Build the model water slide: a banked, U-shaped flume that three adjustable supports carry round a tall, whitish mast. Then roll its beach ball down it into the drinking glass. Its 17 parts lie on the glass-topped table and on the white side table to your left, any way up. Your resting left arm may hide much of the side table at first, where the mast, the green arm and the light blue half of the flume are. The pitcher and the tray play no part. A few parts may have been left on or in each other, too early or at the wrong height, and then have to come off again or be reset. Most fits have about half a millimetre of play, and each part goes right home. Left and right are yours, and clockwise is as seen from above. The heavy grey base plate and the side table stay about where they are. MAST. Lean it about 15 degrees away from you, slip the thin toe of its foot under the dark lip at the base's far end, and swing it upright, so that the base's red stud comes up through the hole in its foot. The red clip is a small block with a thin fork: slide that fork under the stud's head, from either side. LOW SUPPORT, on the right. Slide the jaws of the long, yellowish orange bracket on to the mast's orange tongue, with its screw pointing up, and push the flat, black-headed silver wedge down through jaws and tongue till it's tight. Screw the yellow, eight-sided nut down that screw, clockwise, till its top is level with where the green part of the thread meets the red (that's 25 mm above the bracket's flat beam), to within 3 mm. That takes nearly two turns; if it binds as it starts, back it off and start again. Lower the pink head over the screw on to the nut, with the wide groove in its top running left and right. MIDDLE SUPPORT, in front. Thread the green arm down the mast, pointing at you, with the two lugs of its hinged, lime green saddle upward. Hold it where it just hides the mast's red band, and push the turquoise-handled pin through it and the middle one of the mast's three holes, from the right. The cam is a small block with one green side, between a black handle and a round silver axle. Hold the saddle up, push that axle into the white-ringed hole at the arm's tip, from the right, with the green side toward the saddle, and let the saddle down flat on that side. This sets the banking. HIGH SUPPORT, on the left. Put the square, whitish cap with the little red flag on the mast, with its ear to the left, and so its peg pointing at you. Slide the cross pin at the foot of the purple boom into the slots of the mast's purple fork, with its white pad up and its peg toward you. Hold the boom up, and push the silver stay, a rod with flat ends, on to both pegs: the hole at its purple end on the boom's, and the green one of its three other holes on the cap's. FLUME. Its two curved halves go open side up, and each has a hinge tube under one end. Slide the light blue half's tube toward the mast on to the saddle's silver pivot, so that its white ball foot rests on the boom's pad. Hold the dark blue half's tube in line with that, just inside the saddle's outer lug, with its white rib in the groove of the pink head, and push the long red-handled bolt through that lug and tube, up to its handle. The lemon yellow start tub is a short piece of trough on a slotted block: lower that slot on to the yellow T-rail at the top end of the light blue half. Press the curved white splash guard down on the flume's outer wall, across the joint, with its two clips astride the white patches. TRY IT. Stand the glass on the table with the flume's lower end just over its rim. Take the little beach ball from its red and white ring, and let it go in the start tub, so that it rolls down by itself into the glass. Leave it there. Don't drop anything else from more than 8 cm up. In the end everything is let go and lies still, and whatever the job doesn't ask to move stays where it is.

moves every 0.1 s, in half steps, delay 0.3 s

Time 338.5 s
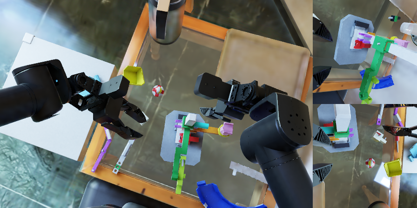C578 R531729298463592513527498596031e570651209 L487746283567564461480465408045e405641268

L498508519522528511500
L502506517522528511500
L504506516522528511500
L504506516522526511500
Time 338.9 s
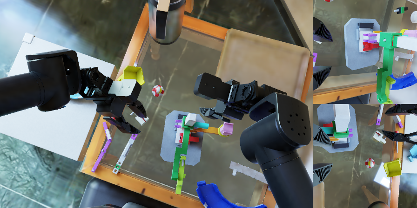C578 R531729298463592513527498596031e570651209 L486748286552576462465478409045e407639273

L504506516523526510500
L501506515524528512500
Re510494506 L504502507513516507500
Re510494506 L505500506509514504500
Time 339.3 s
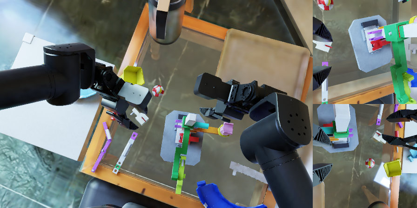C578 R531729298463592513527498596031e570650209 L485750290537586466449489415045e410637277

L499506512515520508500
L505504509515518508500
L504504507513518507500
L501506511515520508500
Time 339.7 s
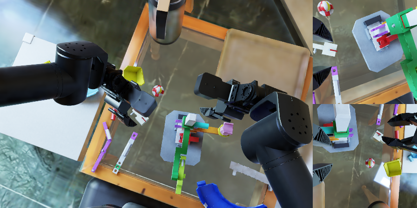C578 R532729299463592513527498596031e571650210 L485751293527592472438495422045e412636280

L503504510515518508500
L504502503506508504500
L504500498
hold
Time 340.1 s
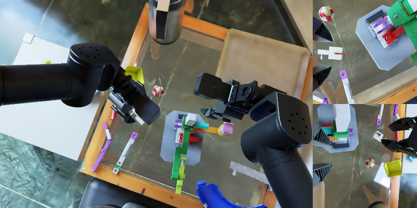C578 R531729298463592513527498596031e571650210 L484752295518596479428499431045e415635281

hold
R504502507501504502500e499500503
R509504522502516504500e496502505
R519508542505530506500e489504505
R525512557508542512500e481506507
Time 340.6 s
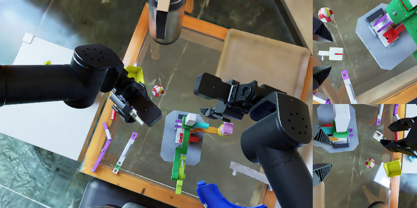C578 R531729299463592513528498596031e571650210 L485752295517597480427499432045e416635282

R539520559508554512500e478506509
R556532552505564509500e475508508
R564542537499568507500e471508510
R571552515494570505500e470508511
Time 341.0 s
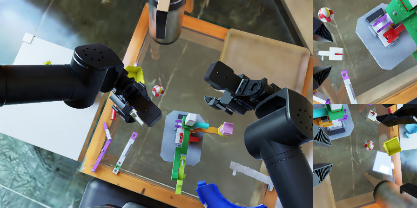C578 R537731308463589527551495586031e569650211 L485752295517597480427499432045e416635282

R569562489488568504500e471508508
R560568467483562502500e471506508
R546566449480556501500e472506507
R530560440478548500500e474506507
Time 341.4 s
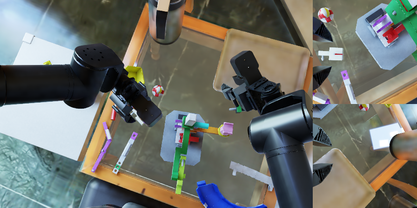C578 R553740314479588542586497550031e564651213 L485752295517597480427499432045e416635282

R514552439479536502500e478504505
R502538452485526501500e482504505
R498522470489516501500e487502502
R489510488495506503500e492502502
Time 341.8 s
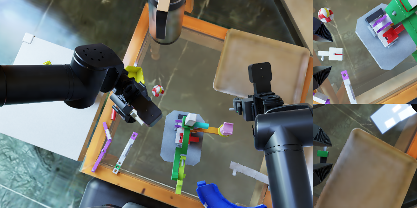C578 R564753304495594534599501514031e560652214 L485752295517597480427499432045e416635282

R489502501
R490500503
R490500503
R490500503
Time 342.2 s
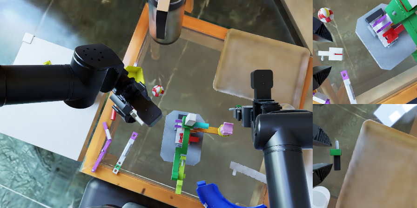C578 R565757298498596528600501504031e558653215 L485752295517597480427499432045e416635282

R492500502
R494500501
R498500501
hold
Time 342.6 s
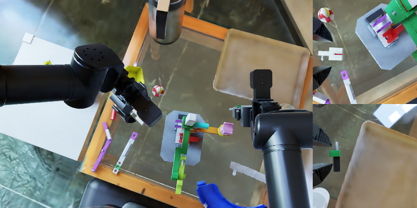C578 R564757298497596528600502504031e558653215 L485752295517597480427499432045e416635282

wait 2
R498516505
R498528510
R496526506
R500522504
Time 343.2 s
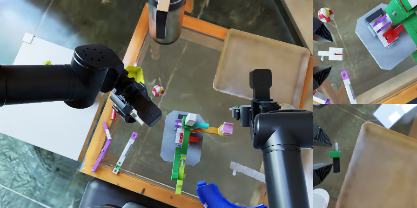C578 R564758299497596528600502504031e558653216 L485752295517597480427499432045e416635282

R500518504e512490523
R499516503e515488520
R516514501
R515516499
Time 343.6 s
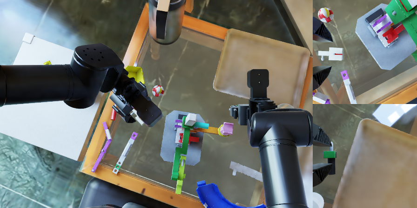C578 R562763301496596528600503503031e557651220 L485752295517597480427499432045e416635282

R507514501
R497510504
R500506500500498500470
R500502500500498500470
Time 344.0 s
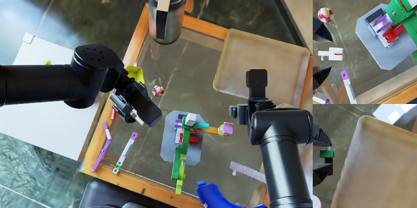C578 R564766301497596528600502504031e558649224 L485752295517597480427499432045e416635282

R499502498500500500479
R500502496499500498488
R500502496499500498488e508498503
R500502496498500501488e510496502
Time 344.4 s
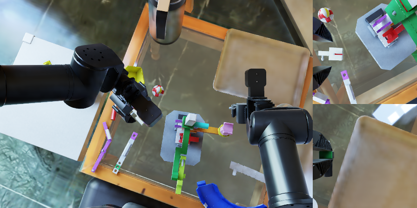C578 R563767302497596529600502504014e557649226 L485752295517597480427499432045e416635282

R511502495
R511502495
R511502495
R511502495
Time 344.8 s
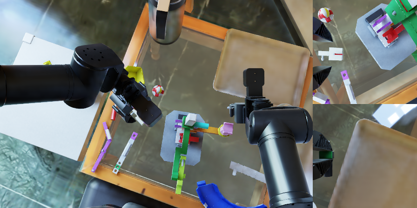C578 R562766302496596528600503504014e558648226 L485752295517597480427499432045e416635282

R511502495
R511502495
R511502495
R511502495
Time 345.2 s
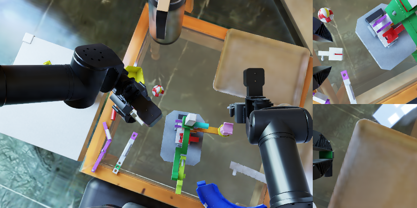C578 R562766302496596528600503505014e558648226 L485752295517597480427499432045e416635282

R511502495
R511502495
R508502494
R503502496
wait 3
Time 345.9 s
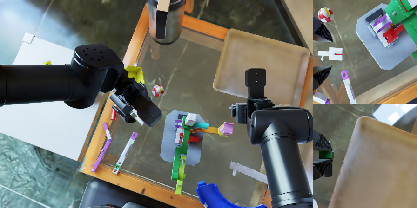C578 R563767302497596528600502504014e559648226 L485752295517597480427499432045e416635282

R500484500
R498466501
R496452513
R494448519
R496468513
R495486512e513498498
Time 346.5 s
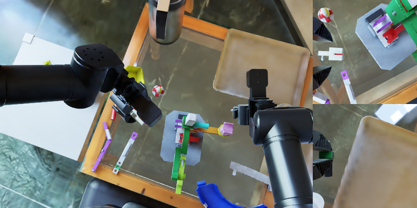C578 R564763300497596526600502504014e560649223 L485752295517597480427499432045e416635282

R495496507e510496502
R501494511
R495494512
R497494511
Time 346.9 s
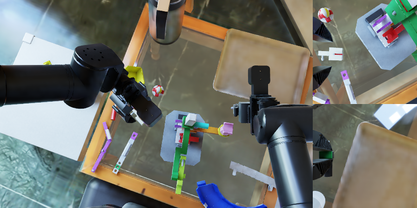C578 R563759301497596527600502504014e563650220 L485752295517597480427499432045e416635282

R494494510
R495496507
R496498505
R496498502
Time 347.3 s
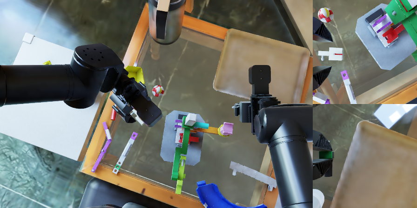C578 R564758301497596527600502504014e563650220 L485752295517597480427499432045e416635282

R496500500
hold
hold
hold
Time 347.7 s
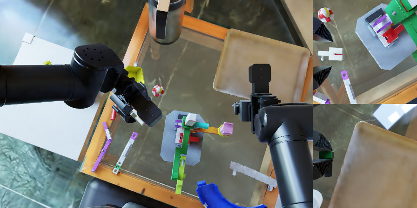C578 R564758302497596528600502504014e563650220 L485752295517597480427499432045e416635282

R496500502503500501490e499500498
R489498513505504502490e499500498
R486496525510508502490e498500501
R482492539515510503490e496500500
R476488546518516504490e495502498
R475484547519524506490e493502499
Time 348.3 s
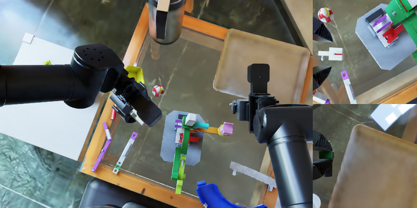C578 R562758304496595531600503502014e563650220 L485752295517597480427499432045e416635282

R479482547519530506490e492504497
R489482544519536506490e492504497
R498482535517542507490e491504496
R513486520513548507490e491504496
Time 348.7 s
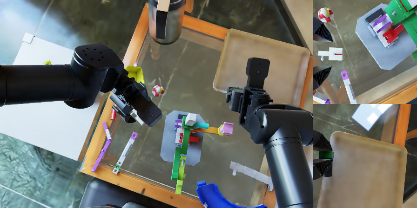C578 R558754314499590544599508487014e562650220 L485752295517597480427499432045e416635282

R522494504506554508490e492504497
R529502487499556507490e490504498
R533510467493558508490e490504498
R531516450489558510490e491504496
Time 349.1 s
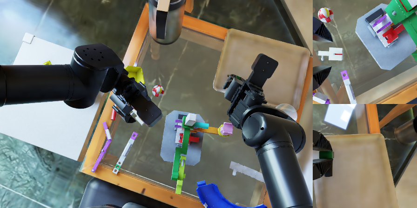C578 R559750321511584552588516455014e561651219 L485752295517597480427499432045e416635282

R526522437484556508490e491504496
R519526427480552510490e492502497
R510524427480546510490e493502499
R506522429480540508490e495502498
